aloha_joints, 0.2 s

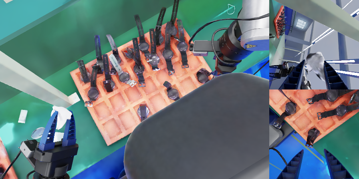R joints -7 -101 24 -137 103 -65 90, 202 -343 164, 0 0 -100, 76 -65 0, 51. L joints 38 28 1 -128 -34 -46 -85, 272 146 333, 70 -66 26, 13 48 87, 42. Camera 129 26 897, 19 -12 -97, -52 -86 0
[0.658, 0.485, 0.026, -2.236, -0.591, -0.808, -1.490, 0.41, -0.126, -1.765, 0.427, -2.396, 1.793, -1.139, 1.572, 0.50]

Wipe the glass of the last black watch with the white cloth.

[0.658, 0.485, 0.026, -2.236, -0.591, -0.808, -1.490, 0.00, -0.017, -1.742, 0.306, -2.317, 1.761, -1.149, 1.456, 0.49]
